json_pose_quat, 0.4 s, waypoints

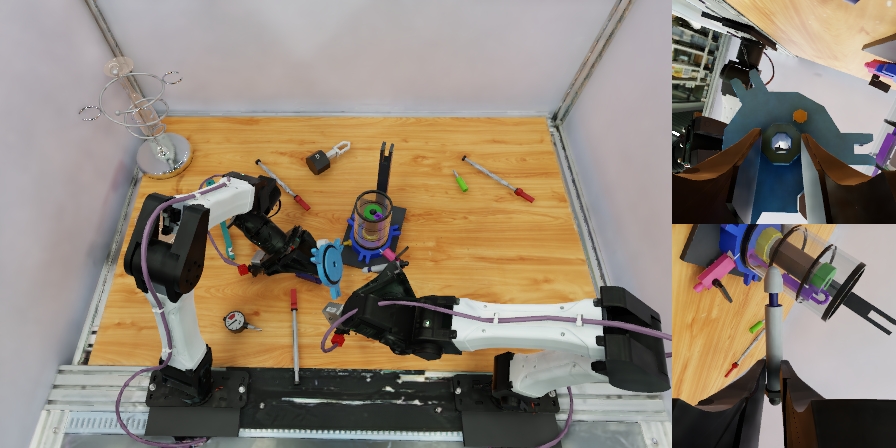R 197 -78 167, 79 20 -58, 47 42 78, 11. L 230 66 110, -42 -69 -59, 90 -26 -34, 26. Camera -163 7 962, 50 3 -86, 2 -100 -2
{"right": {"position": [0.197, -0.078, 0.167], "rotation": [0.333, 0.438, 0.773, 0.316], "gripper": 0.011}, "left": {"position": [0.230, 0.066, 0.110], "rotation": [0.132, 0.666, 0.594, -0.432], "gripper": 0.026}}

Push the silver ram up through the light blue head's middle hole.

{"right": {"position": [0.202, -0.053, 0.174], "rotation": [0.357, 0.445, 0.746, 0.342], "gripper": 0.000}, "left": {"gripper": 0.000}}
